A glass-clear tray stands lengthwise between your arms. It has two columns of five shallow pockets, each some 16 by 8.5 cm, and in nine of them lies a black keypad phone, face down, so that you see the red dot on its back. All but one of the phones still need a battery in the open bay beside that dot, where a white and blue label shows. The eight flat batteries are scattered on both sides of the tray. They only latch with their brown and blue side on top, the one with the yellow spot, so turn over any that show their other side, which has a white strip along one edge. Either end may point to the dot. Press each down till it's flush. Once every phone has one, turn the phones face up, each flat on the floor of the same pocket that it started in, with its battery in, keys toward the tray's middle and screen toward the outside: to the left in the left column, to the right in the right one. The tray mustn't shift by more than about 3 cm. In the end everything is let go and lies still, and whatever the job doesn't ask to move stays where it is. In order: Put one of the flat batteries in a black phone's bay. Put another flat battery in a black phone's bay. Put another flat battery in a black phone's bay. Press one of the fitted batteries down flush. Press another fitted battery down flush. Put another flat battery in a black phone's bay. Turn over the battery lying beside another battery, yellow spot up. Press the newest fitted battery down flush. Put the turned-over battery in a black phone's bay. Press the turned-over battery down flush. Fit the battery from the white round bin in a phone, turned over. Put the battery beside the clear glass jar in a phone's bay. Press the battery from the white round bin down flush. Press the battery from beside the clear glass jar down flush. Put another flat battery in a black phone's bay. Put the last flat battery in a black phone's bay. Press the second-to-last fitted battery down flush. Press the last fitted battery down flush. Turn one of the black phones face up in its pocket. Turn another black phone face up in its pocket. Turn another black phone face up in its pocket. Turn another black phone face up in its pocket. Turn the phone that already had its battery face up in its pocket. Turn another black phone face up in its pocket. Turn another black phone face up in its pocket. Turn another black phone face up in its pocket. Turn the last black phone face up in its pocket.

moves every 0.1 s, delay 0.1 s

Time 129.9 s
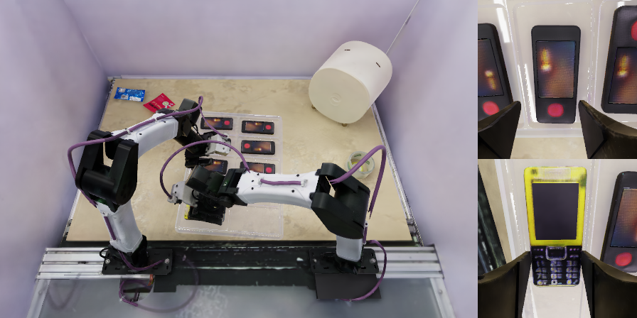C561 R480703315456590503509501600055 L476704361548588498488504401065

R499498500 L501499502
L501499502
L500499502
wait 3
R500504498 L500505499499500501500
R500508498 L499511496497501502500
R499512498 L499510496497501502500
R500516499 L499508497
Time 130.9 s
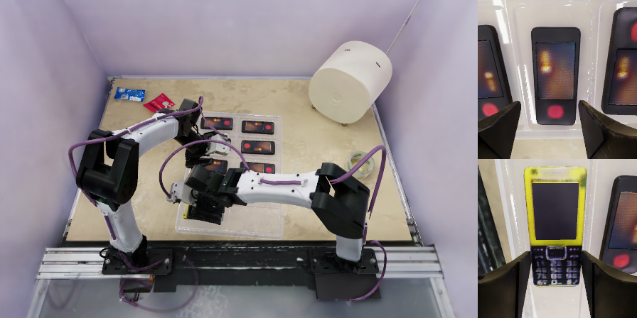C561 R480703315455589503509501600055 L476706360547588496488502401065

R502519499 L499503498
R504521499
R505520498
R506519497
R505515497 L499505498498500501500
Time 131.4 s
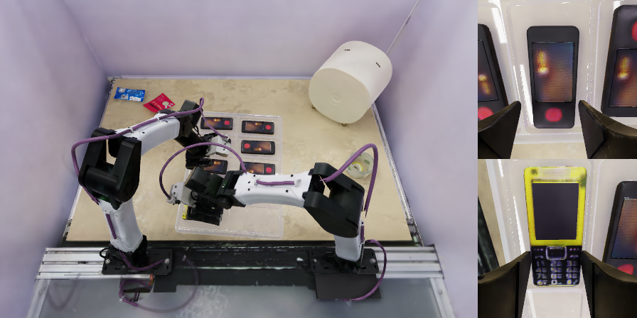C561 R479707315454589504509501600055 L476706360547588496488502401065

R506511497 L498511496497500502500
R506509497 L498513496496500502500
R507509497 L498513496496500502500
R507510497 L498508497
R508509497 L499504498
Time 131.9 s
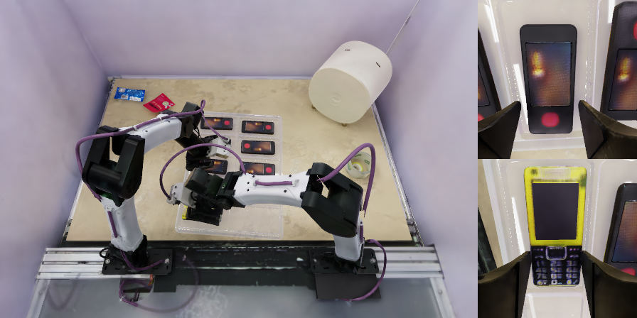C561 R478708316454589504509500600055 L476710359546589492488498401065

R507508498
R504505499
R501503499500500499514
R501503499500500499511
R501495500500500499510
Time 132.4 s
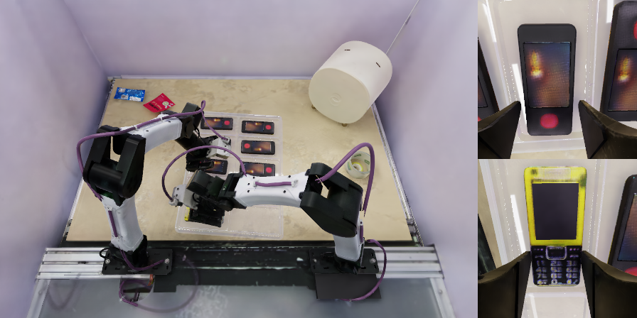C561 R480709315455589503509501600066 L476710359546589492488498401065

R502487500
R502472500 L499501499500500501476
R502458500 L499502499500500501476
R503445501503498502500 L499493499500500501483
R506439502506496505500 L499485499500500500487
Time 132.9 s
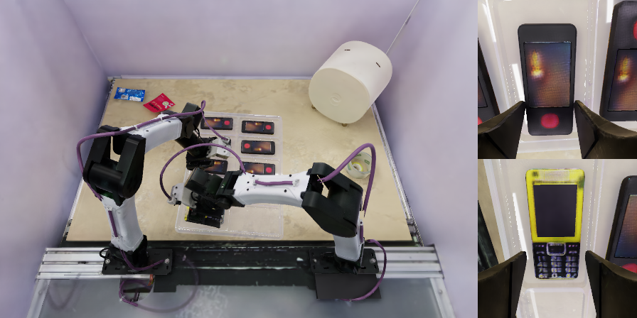C561 R479704315456590503509501600066 L476710359546589492488497401055

R515439503513490512500 L499471500500500500487
R520442506521485518500 L500457502501500500487
R527445509529479524500 L501447500499497498490
R525443513535475530500 L502442496497495496490
R518438519540472535522 L504442484488487492490
